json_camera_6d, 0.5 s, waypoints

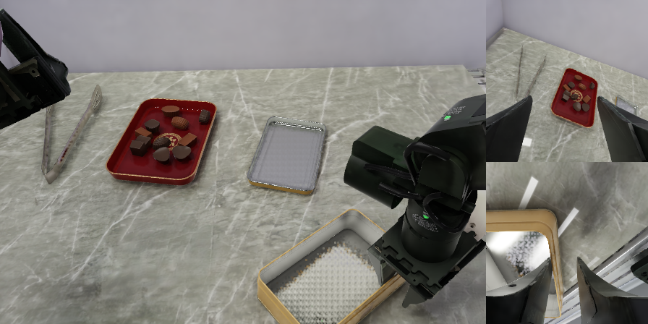R 203 157 515, 23 60 77, 58 54 -60, 31. L -268 -102 493, -12 -63 77, 92 -36 -15, 89. Camera 516, -2 -73 -68
{"right": {"position": [0.203, 0.157, 0.515], "rotation": [0.778, -0.587, 0.222, 0.583, 0.544, -0.604], "gripper": 0.031}, "left": {"position": [-0.268, -0.102, 0.493], "rotation": [-0.368, -0.694, -0.619, 0.922, -0.356, -0.149], "gripper": 0.089}}

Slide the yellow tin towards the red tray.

{"right": {"position": [0.191, 0.151, 0.522], "rotation": [0.772, -0.597, 0.219, 0.589, 0.542, -0.599], "gripper": 0.030}, "left": {"position": [-0.268, -0.102, 0.493], "rotation": [-0.368, -0.694, -0.619, 0.922, -0.356, -0.149], "gripper": 0.089}}
